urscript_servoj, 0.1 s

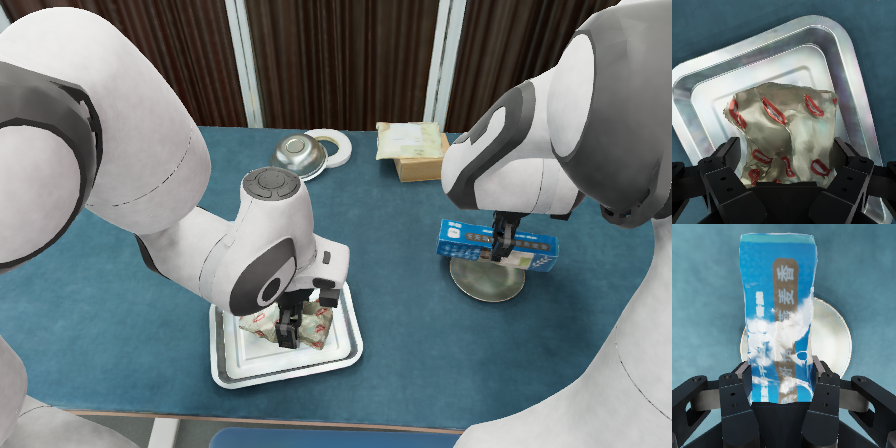R joints -3 8 -2 -144 0 153 51, 465 -286 77, 0 -1 -100, -99 17 0, 45. L joints -16 4 -15 -161 -1 166 21, 316 55 42, -1 -3 -100, -99 10 0, 78. Camera -113 -39 819, 63 4 -77, 4 -100 -2
servoj([-0.0474, 0.1465, -0.0264, -2.5188, -0.0015, 2.6679, 0.8830]) # right
rq_move(121) # right
servoj([-0.2833, 0.0672, -0.2549, -2.8165, -0.0176, 2.8895, 0.3690]) # left
rq_move(21) # left

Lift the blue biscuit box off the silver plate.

servoj([-0.0476, 0.1205, -0.0268, -2.5222, -0.0013, 2.6454, 0.8846]) # right
rq_move(240) # right
servoj([-0.2819, -0.0111, -0.2565, -2.8323, -0.0237, 2.8209, 0.3779]) # left
